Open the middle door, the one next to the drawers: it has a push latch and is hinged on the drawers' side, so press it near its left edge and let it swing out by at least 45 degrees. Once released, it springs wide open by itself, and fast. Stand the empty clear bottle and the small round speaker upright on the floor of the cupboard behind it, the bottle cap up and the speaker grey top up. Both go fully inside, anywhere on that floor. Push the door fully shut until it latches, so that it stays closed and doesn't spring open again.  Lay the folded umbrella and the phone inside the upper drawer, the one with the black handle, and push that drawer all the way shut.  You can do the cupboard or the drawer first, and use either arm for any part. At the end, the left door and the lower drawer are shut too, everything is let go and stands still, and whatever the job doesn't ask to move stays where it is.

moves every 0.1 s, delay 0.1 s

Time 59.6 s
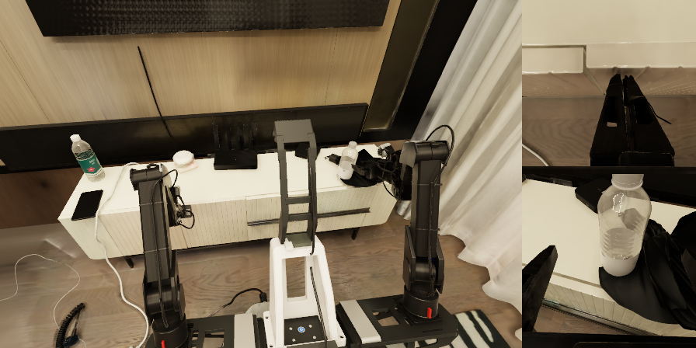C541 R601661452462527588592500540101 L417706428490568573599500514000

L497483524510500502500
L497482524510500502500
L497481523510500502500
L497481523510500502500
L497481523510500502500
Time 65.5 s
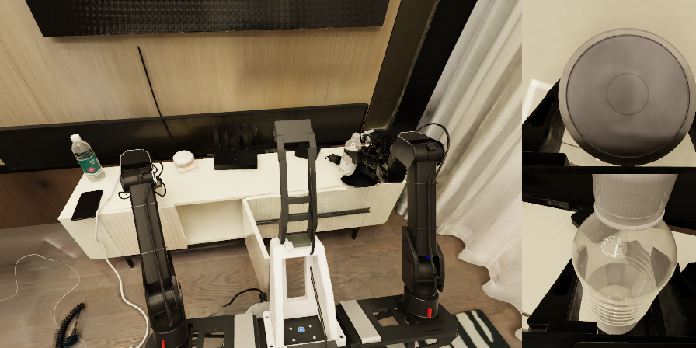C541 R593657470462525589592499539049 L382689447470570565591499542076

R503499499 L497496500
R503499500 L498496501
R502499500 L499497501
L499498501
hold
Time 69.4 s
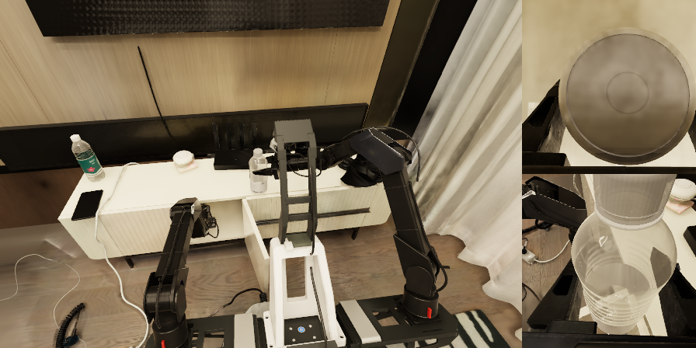C541 R492649428404526513513499599049 L429761458487568572598500518076

R462511490499491500500 L499519503
R475509492500494500500 L501514499
R488507495500497500500 L501507498
R495504496 L501503498
R497499498 L501503497
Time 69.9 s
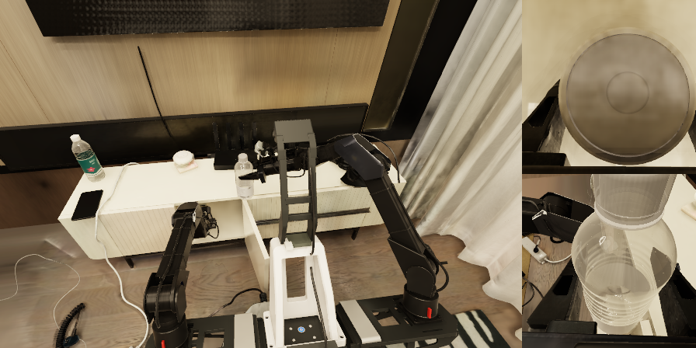C541 R481653426404526504504500600049 L429766460486568572598500518076

R498498499 L501503497
R498499498 L501503497
R498499498 L501503498
R498500498 L501503498
R499500500 L501502498
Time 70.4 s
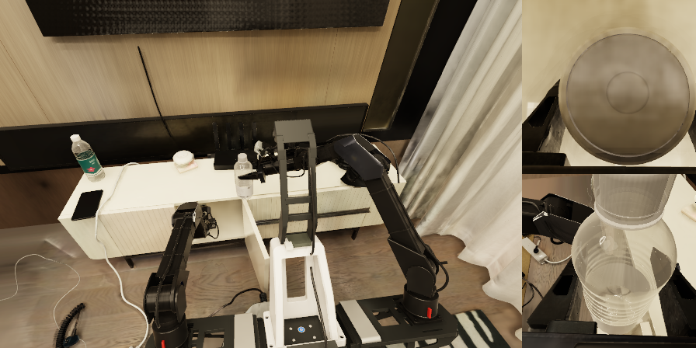C541 R481652425403525503503500600049 L429766460486568572598500519076

L501501499
hold
hold
hold
L501501499500499500525
L501501500500499500525
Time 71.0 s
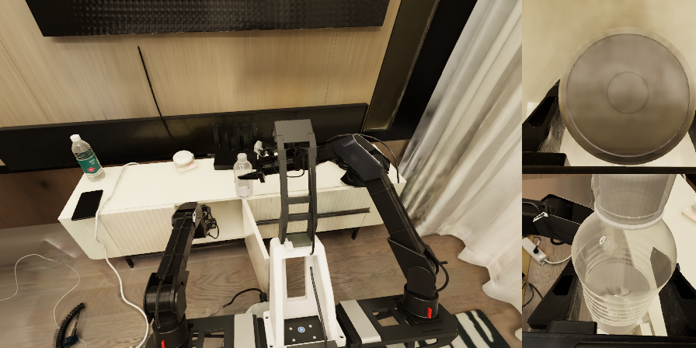C541 R480652425403525503503500600049 L429766460486568572598500519078

L500500500500500500521
hold
hold
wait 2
L503494487
L506487474500501500500
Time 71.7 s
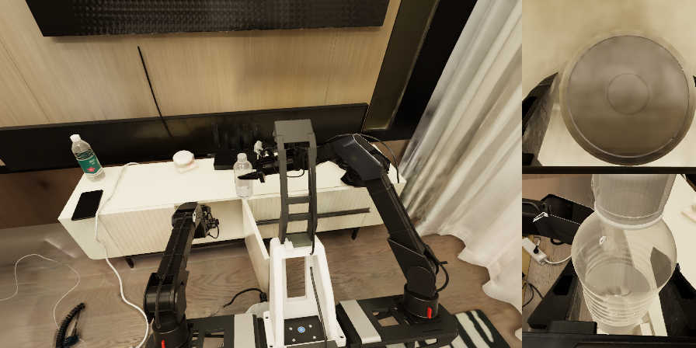C541 R480652425403525503503500600049 L429766459486568572598499519100

L510481458498502500500
L512474452498503500500
L514471448497504500500
L515471447497504499500
L517463455498509499500
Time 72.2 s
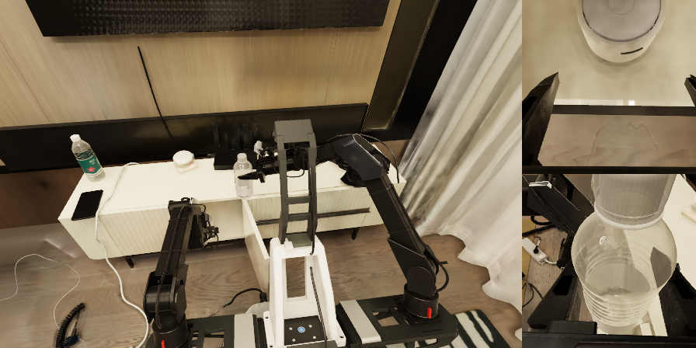C541 R480652425403525503503500600049 L433756438488569571599500516100

L519456462499514500500
L517449477501516500500
L517448485502518499500
L516447491503519499500
L514447492503519500500
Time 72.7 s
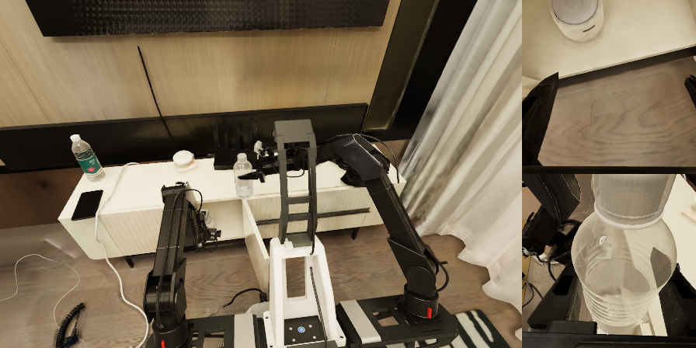C541 R480652425403525503503500600049 L442734424509569572599499488100

L514448493503518499500
L515448494504518498500
L515449496505518497500
L515449497506517497500
L515450498507517496500
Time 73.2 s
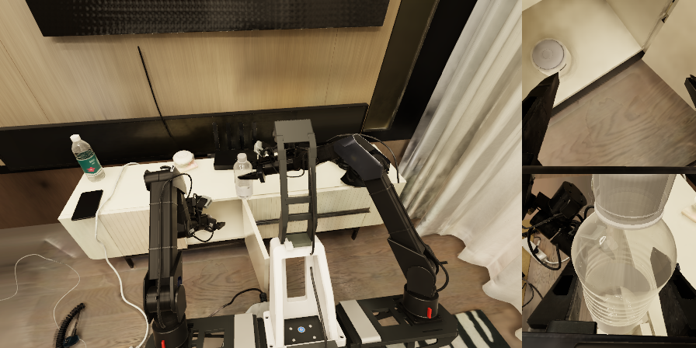C541 R480652425403525503503500600049 L451710421536564568589497455100

L516451498507517495500
L515453500508516495500
L516453502509516494500
L516454501509516494500
L516454501508516494500
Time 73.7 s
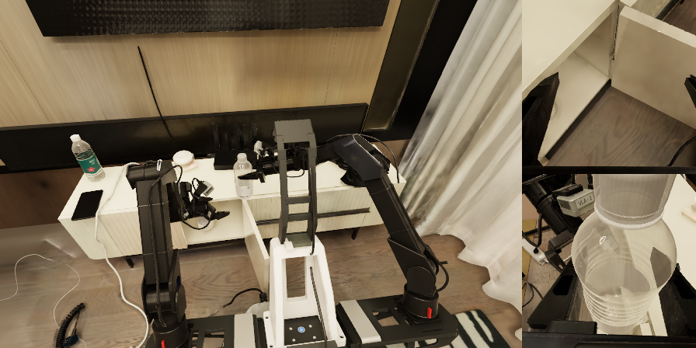C541 R480652425403525503503500600049 L461687419563551559570495429100

L516453501508516494500
L517452502509517494500
L515459502508515494500
L514465502507512495500
L508480501504506498500
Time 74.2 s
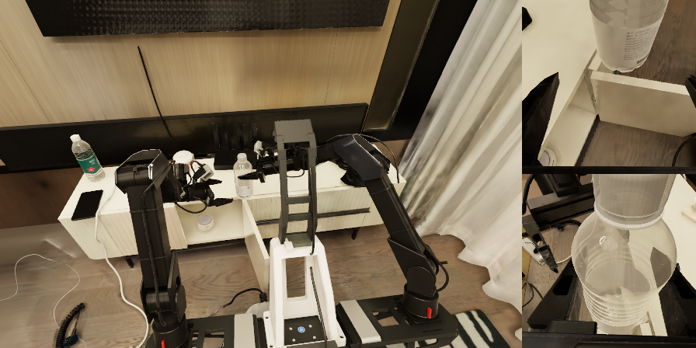C541 R480652425403525503503500600049 L469667418582537544548499412100

L503491501502502499500
L501498500
hold
hold
L510502505
L520505511
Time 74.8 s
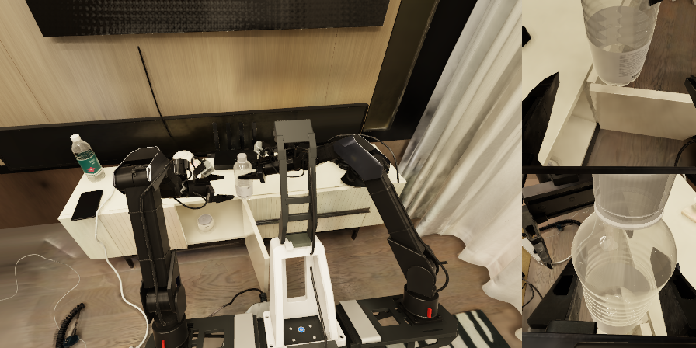C541 R480652425403525503503500600049 L471663418584534542545500411100

L527506514
L529507514
L526504512
L524503510
L519502509
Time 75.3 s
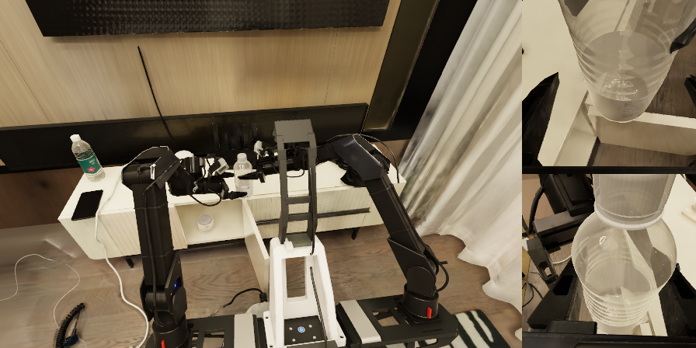C541 R480652425403525503503500600049 L482665425584534542545500411100

L515501507
L508501504500500500460
L503501502500500500460
L501501501500500500460
L501501500500500500475
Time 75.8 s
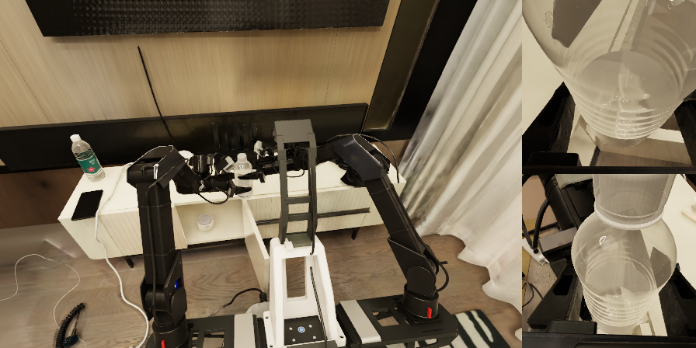C541 R480652425403525503503500600049 L487666427584534542544501410062

L501501500500500500487
L500501501500500500492
L500500501500500500492
L500500500500500500493
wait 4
R500500499500500500536
R500500499500500500536
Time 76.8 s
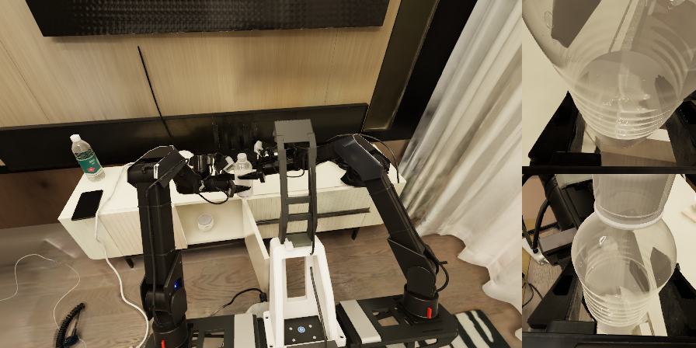C541 R480652425403525503503500600061 L487666427584534542544501410051

R500500500500500500524
R500500499500500499505
hold
hold
hold
